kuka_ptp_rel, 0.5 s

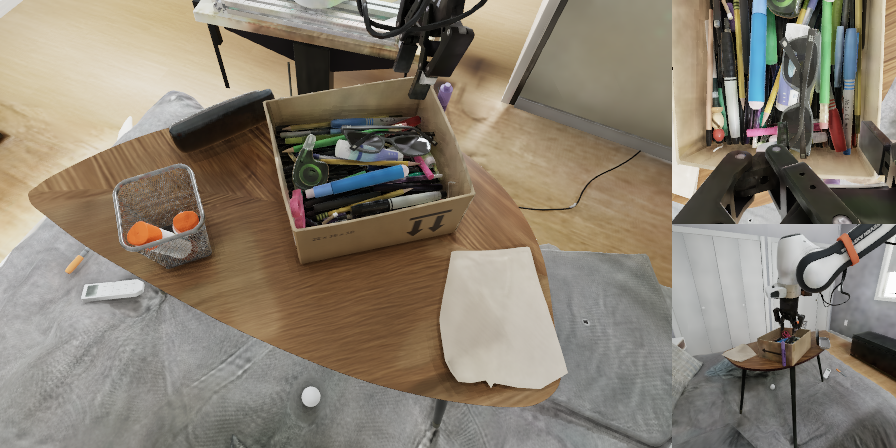R joints 39 4 -5 -117 -20 128 -72, 531 295 149, 31 -13 -94, -85 -49 -22, 56. Camera 941 319 552, -42 -12 -90, -28 96 0

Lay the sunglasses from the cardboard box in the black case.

PTP_REL {A1 -1.15, A2 4.78, A3 -0.49, A4 -0.47, A5 -0.89, A6 5.04, A7 0.79}
GRIP(31.8)
